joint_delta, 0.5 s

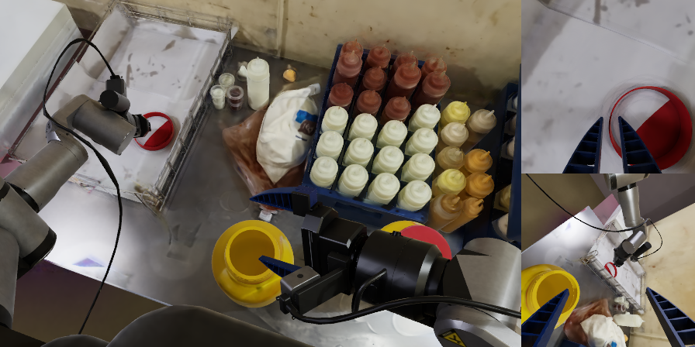R joints -46 -77 43 -139 85 -30 12, 282 19 372, 12 88 -47, 59 32 74, 101. L joints -42 47 -37 -49 41 47 50, 524 460 49, 43 24 -87, 47 -88 -1, 20. Camera 133 -23 925, 39 13 -91, 31 -95 0

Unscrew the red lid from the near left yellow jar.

R500510491504495482731501 L509522504456501525487557
